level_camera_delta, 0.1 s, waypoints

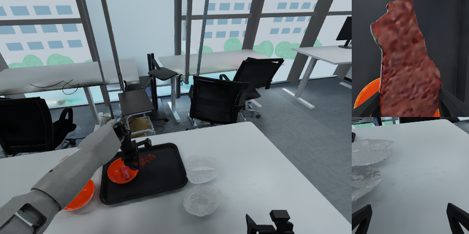R 294 636 287, -1 38 92, 100 3 0, 89. L -189 656 551, 25 97 3, 22 -2 -98, 60. Base. Camera 775, 0 58 81, 100 0 0

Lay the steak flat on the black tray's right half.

R500501500500500500500 L587507547501489507493
